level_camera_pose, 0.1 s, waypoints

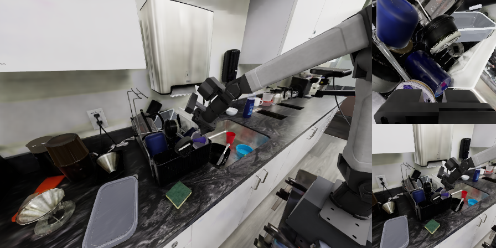R 78 285 456, -47 79 40, 24 -32 92, 5. Camera 620, -1 47 88, 100 1 0
R520571364453579540524468592005

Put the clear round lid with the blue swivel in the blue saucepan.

R519567364453579539524469592000
